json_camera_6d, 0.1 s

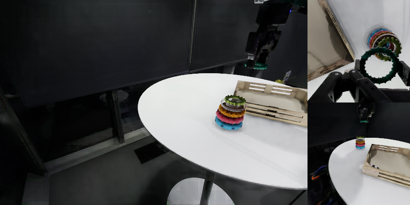R 336 -126 486, 1 88 48, -85 26 -46, 63. Camera 360, -4 -88 -47
{"arm": {"position": [0.336, -0.126, 0.486], "rotation": [0.527, 0.405, -0.747, -0.850, 0.258, -0.460], "gripper": 0.063}}

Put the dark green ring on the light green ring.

{"arm": {"position": [0.304, -0.105, 0.487], "rotation": [0.503, 0.388, -0.772, -0.863, 0.264, -0.430], "gripper": 0.022}}
